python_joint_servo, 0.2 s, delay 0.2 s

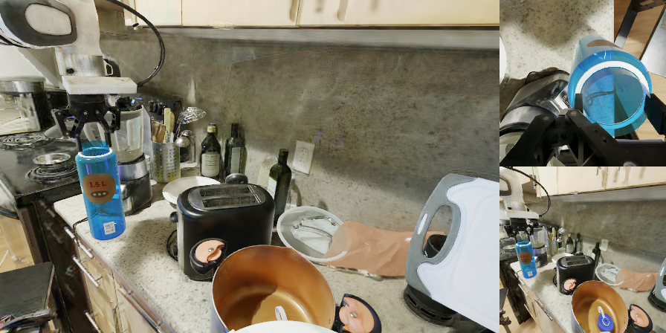R joints 16 -20 22 -134 8 115 -76, 342 288 427, 0 0 -100, -95 -31 0, 62. Camera 367 -413 658, 50 77 -39, 86 -51 9
arm.servo_j([0.283, -0.345, 0.383, -2.339, 0.144, 2.012, -1.330])
arm.gripper.move(0.062)

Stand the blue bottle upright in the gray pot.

arm.servo_j([0.278, -0.390, 0.361, -2.209, 0.143, 1.843, -1.334])
arm.gripper.move(0.023)
